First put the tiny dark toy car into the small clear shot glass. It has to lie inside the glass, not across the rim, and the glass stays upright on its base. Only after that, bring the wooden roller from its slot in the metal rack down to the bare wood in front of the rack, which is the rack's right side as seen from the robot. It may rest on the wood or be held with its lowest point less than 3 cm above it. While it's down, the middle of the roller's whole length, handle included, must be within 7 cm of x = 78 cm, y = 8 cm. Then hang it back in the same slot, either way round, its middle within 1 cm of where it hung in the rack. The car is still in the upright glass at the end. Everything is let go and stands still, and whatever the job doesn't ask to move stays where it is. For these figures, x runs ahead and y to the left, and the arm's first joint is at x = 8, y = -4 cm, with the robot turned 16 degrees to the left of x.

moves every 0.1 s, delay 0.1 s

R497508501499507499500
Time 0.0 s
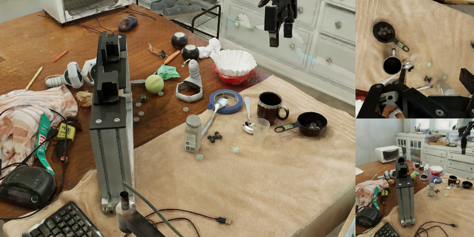C539 R567642491510596474445483418084e626559411

R493515501499514499500
R489523502498521498494
R487528503498525498494
R487530504498528498492
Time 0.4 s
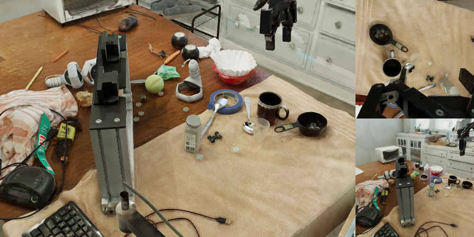C539 R565645491508596472435484425080e625559412

R488530504498529498500
R488529504498529498494
R488528503498529498500
R488528503498529498494
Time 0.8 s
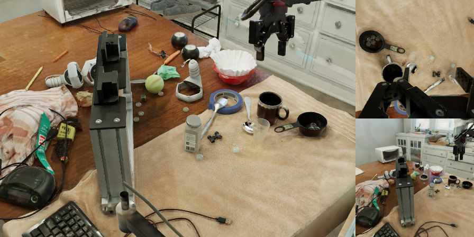C539 R561655492502595468416485448071e621559415

R487528503498529498500
R488529503498529498493
R488529503498529498500
R488529503498529498494
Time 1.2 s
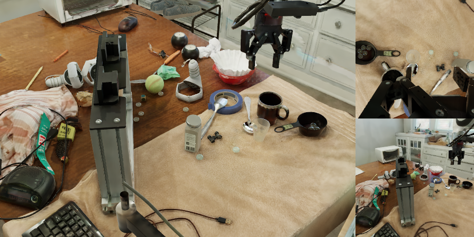C539 R557663493496594467405486473064e619560418

R488528503498529498500
R488528503498529498494
R489528503497528498500
R489528503497528498494
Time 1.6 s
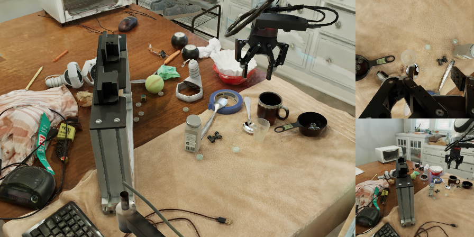C539 R554671494490594467401488496060e617561420

R489528503497529498500
R489528503498529498495
R489528503498529497500
R488529501498529497494
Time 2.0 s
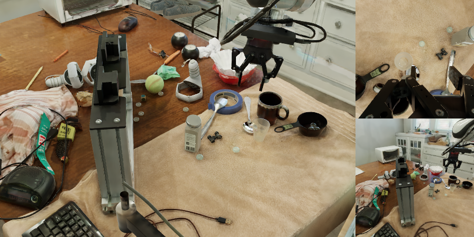C539 R550680495483593468404491526052e614562422

R486529500497529497500
R483531499497528498494
R482531499498528497500
R481533498498528497500
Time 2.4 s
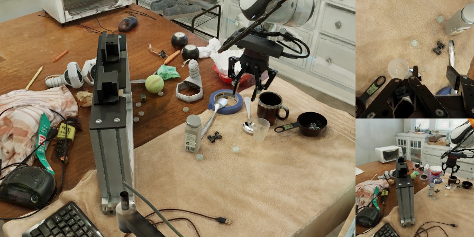C539 R547687495477593471412494548048e611563424

R480534497498528497500
R480533496498526498500
R482530496498523498500
R485525496498520498500
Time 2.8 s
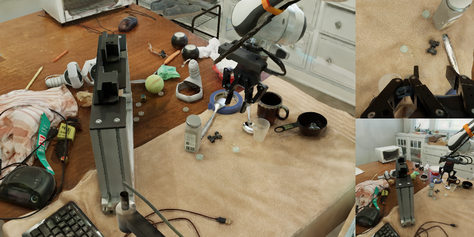C539 R540698495472593476429497570047e606565427

R489518497498515498500
R491514498499513499500
R492511498499511499500
R492510498499509500500
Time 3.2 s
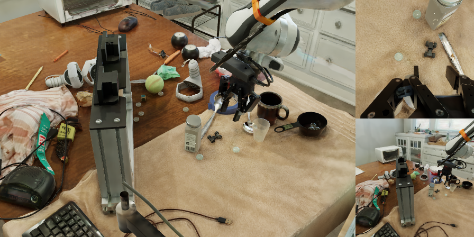C539 R538703494471593479438499579047e602566429

R492509497499508500500
R493509497499508499500
R493509497500508499500
R493509497500508499500
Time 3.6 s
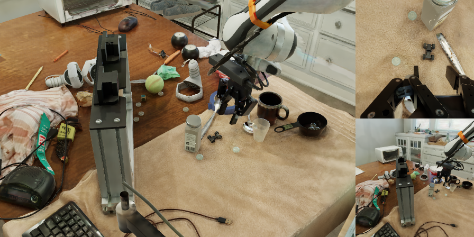C539 R536706494471593479443500582047e601567429

R494506497500506500500
R496504498500504500500
R498502498500503500500
hold
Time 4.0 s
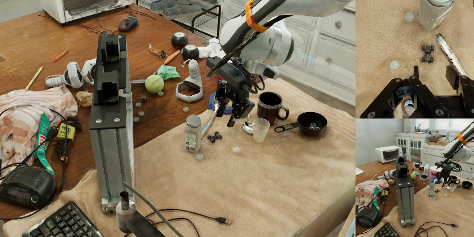C539 R535707493470593480445500584047e600568430

R499500499
R499500498
R499500498
R499500498
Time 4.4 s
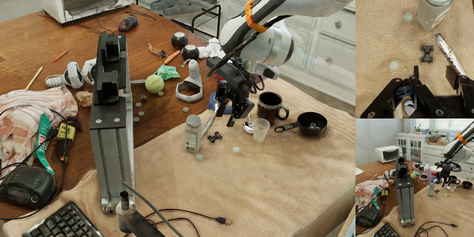C539 R535707494470593481446500584047e600568430

hold
hold
hold
hold
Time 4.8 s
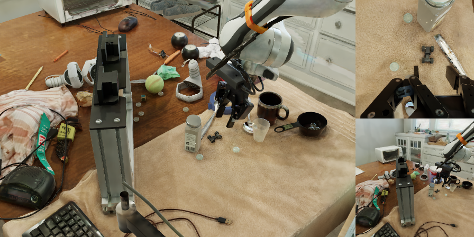C539 R535707493470594481447500585047e599568430

R498508498500501500493
R496516497500502500493
R497516498500502500495
R496520498
R496521499
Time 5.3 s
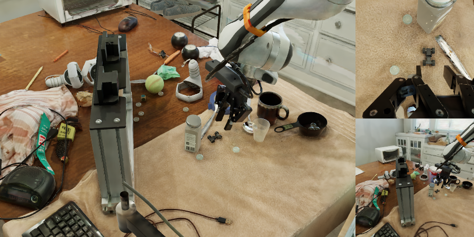C539 R534710492469593482450500587039e598569430

R495520500
R496517501
R496515502
R495513503
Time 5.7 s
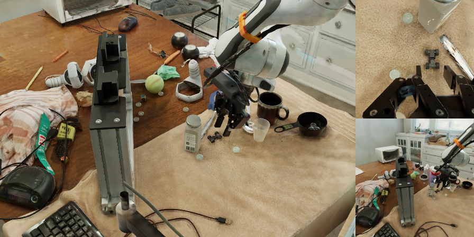C539 R533714491470594482451501587039e596570431

R494511504
R494511504
R494511505
R494510505
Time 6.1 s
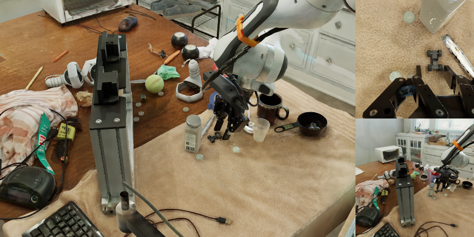C539 R533717490470594482451501587039e594571432

R493510506
R494508506
R494506507
R495504507
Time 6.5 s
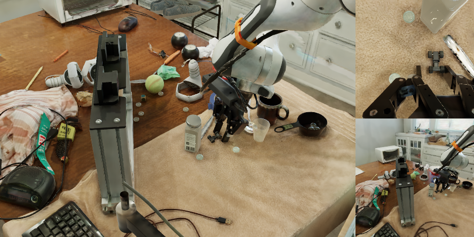C539 R532719489470594482451501587039e593572433

R495503507
R495503507
R496503506
R496504505
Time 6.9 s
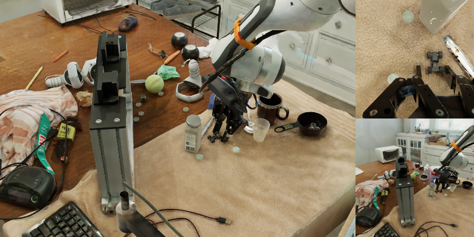C539 R532719490470594482450501587039e593572433

R498503504
R499502502
hold
hold
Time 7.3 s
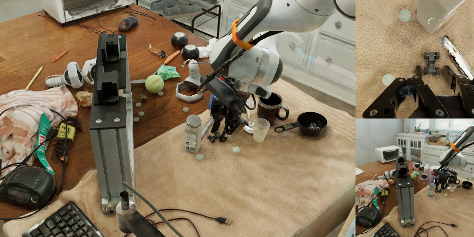C539 R531720491470594482449500586039e592573434

R501498499
R501498499
R501498498
R500498498
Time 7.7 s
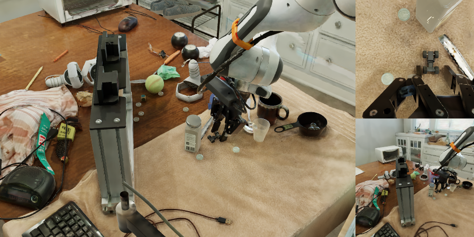C539 R531720492470594482449500586039e592574434

R500498498
R500498498
R500498499
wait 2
R500499499500501500460
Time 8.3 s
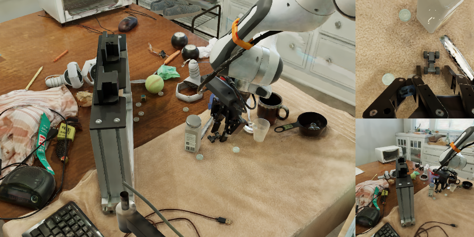C539 R531720491470593482449500586039e592573434

R500499499500500500460
R500499499500500500463
R501500498500500500472
R501500499500500500476
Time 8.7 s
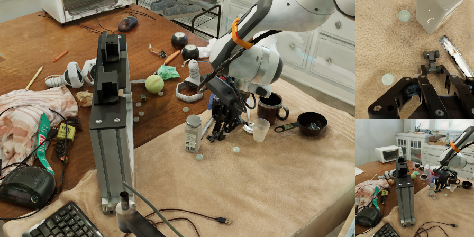C539 R531720491469593482449500586024e592573434

R501500499500501500476
R501500499500501500476
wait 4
R505489501
R508478503501500499490
R511463503505498494490
R513452502508496489490
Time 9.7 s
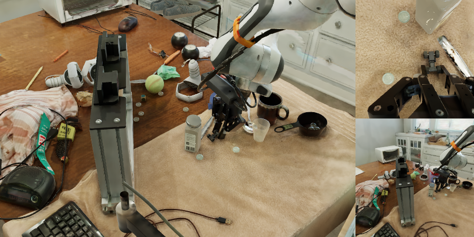C539 R532716492470594483449499586024e594571432

R513449498512495485490
R511450493514494483490
R513458491515494481490
R516465492516494481490
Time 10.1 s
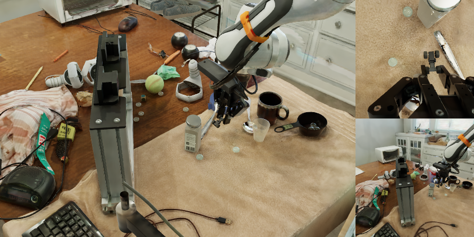C539 R535702493486599494442497581024e601566424

R521473494516495481490
R523478497517495481490
R525483498517495481490
R526486499517494481490
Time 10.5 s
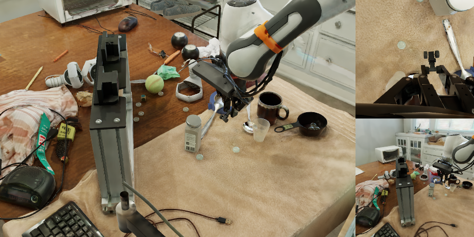C539 R540696491503600508436496577024e607562419

R527490499517494482490
R528492500517494482490
R529495501518494482490
R529497501518494482490
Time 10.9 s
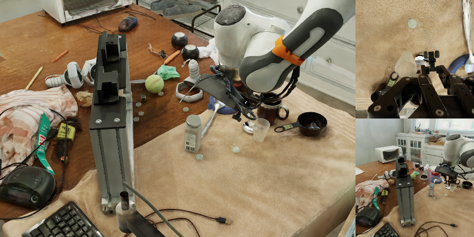C539 R549694491523593527430497571024e610561416

R519498501513495487490
R516498501512495489490
R514497502512495490490
R514497502512495490490
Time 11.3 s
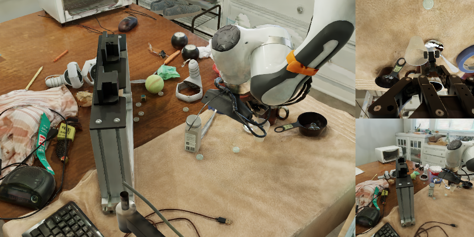C539 R556694490533587538426498567024e610561415

R510497501510496492490
R507497501508497493490
R506496502508497494490
R506496503508497494490
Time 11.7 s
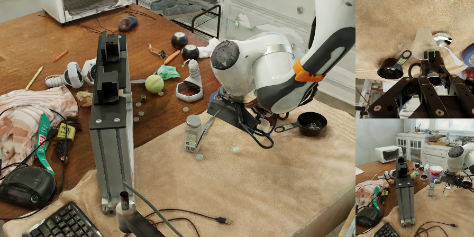C539 R561695490539580546424500565024e610561415

R505497503508497494490
R505498502508496493490
R503498502507497494490
R500498503506497496490
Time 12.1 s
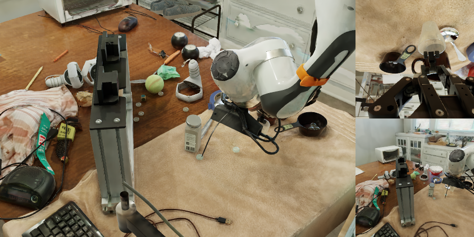C539 R564694490543575551422501563024e610561414

R497498504505498498490
R495498505504498499490
R494498504503498499490
R494499504503499499490
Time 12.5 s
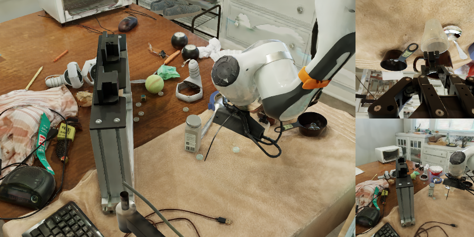C539 R565694490543574552422501563024e610561414

R494499504503499499490
R495499504503499499490
R496500504
R497500504
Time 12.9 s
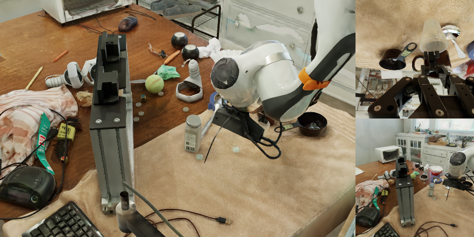C539 R564694490543573554421500562024e609561414

R498500504
R498500504
R499500503
hold
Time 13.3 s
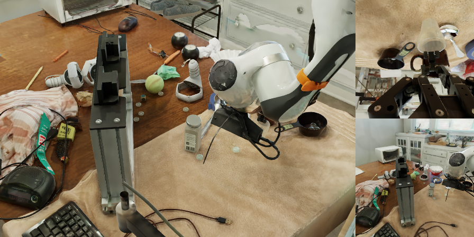C539 R563694491543572555421500562024e608561414

hold
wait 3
R500506500
R500511501
R500514501
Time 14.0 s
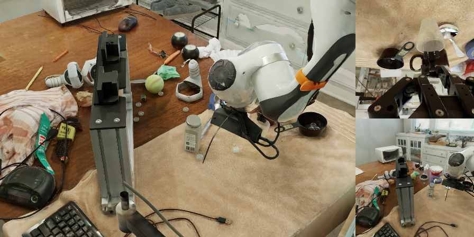C539 R563694491543572555422500562024e607561414

R499516501
R497516501
R496515501
R496514501
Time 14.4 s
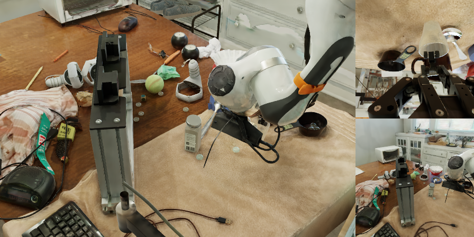C539 R564698491545571555422501562024e604562415

R496514501
R496513501
R496510501
R496508501
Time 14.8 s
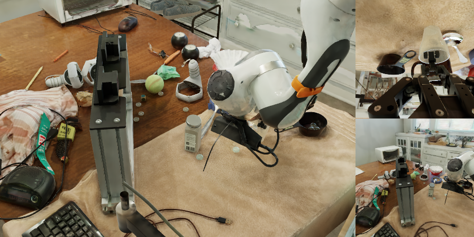C539 R564700491545571555422501562024e602563416

R496506501
R497504501
R497504501
R497504501
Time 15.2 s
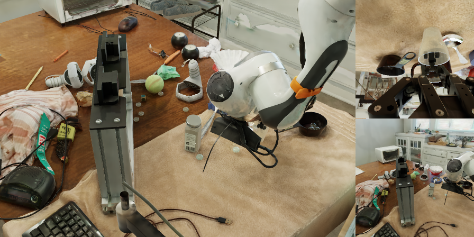C539 R564701491544571555422501562024e601563416

R498504500
R499503500
hold
hold
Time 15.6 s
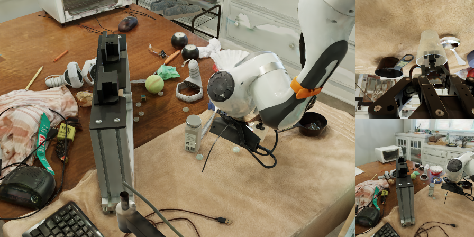C539 R563702491543572555421500562024e601564416

hold
hold
hold
hold
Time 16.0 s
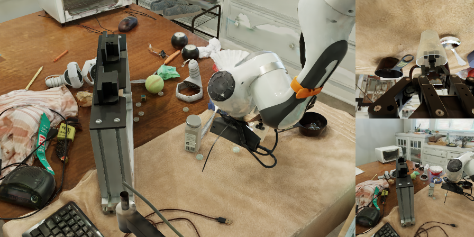C539 R563702491543572554422500562024e601564417

hold
R500499499500500500514
R500499499500500500510
R500499499500500500510
hold
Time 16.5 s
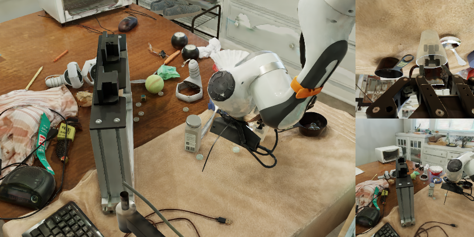C539 R563702491543572554422500562034e601564417

hold
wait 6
R500487500
R500475500
R487460500498496500500
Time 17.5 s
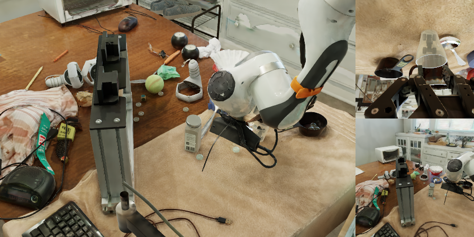C539 R563701492543572555422499562034e603563416

R475449501496493500500
R459444501494490500510
R449444501493488500510
R443447501492486500518
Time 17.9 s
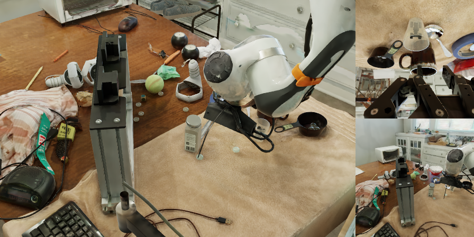C539 R555689493537574556418499557040e609561414

R441451501492485499510
R440453501492485499519
R440454501492485498511
R439454501492485498520
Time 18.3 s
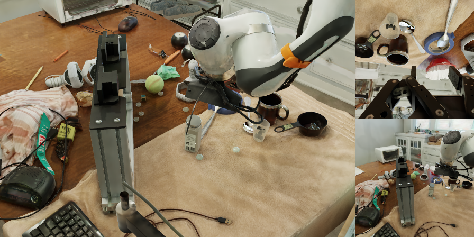C539 R535672494525579556409499542063e611560412

R438455502492485498511
R437456502492485498520
R436458503492485497513
R434460504492485497510
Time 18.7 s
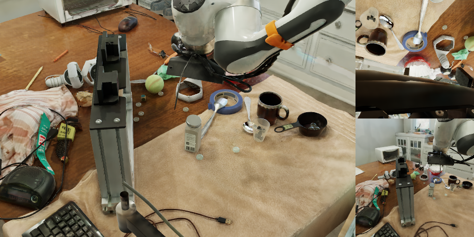C539 R518656495515582555404499528080e610560411

R432461504492485497500
R430464504492486497500
R429467504493486497500
R432476504493487497500
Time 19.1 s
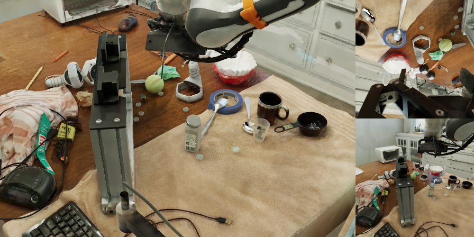C539 R500642496506586551401499514084e603562413

R436484504494489497500
R442490504494490497500
R443495504495491497500
R443498504495491497500
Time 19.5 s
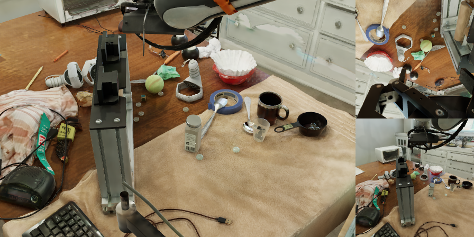C539 R484636497501588548400498504084e593567415

R446500503495492497500
R445504503496493497500
R443506503496493497500
R447508503496494497500
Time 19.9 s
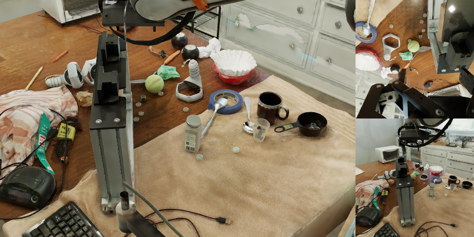C539 R471634498498589546400498498084e583573418

R449516506496494498500
R453522508496494498500
R462522507497495498500
R471526507497496498500
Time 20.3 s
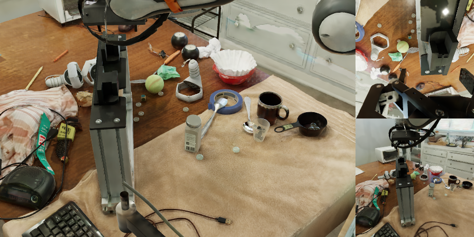C539 R461636500496590544400498495084e574580421

R479526505497496498500
R485525504497497498500
R488520501498497498500
R489518500498497498500
